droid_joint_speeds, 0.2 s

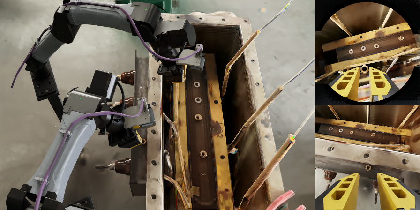R joints 53 75 70 -69 30 60, 225 -152 884, 55 -11 -83, -21 -98 -1, 34. L joints -37 130 134 -68 -1 -1, 426 -12 864, 36 -25 -90, -59 -81 -1, 18. Camera 127 -543 1702, 19 47 -86, 93 -38 0

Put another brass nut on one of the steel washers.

[-0.02, -0.02, -0.18, 0.18, -0.01, -0.01, 0.63, 0.26, 0.09, -0.10, 0.19, 0.11, 0.20, 1.00]
